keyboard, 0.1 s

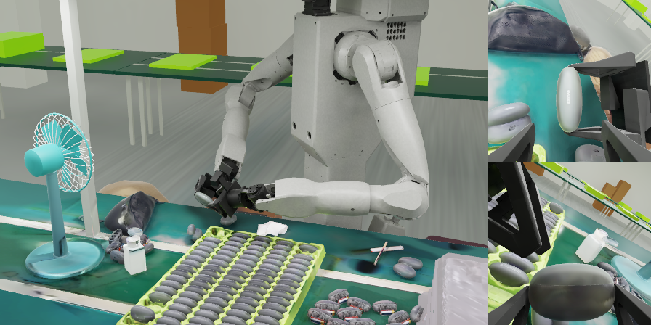R -130 766 1746, -32 8 -94, -84 -48 25, 70. L -95 750 1702, -69 32 65, 48 -46 74, 56. Camera 890, 0 34 94, 100 0 0

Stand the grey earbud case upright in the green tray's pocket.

R> x7 L> x1
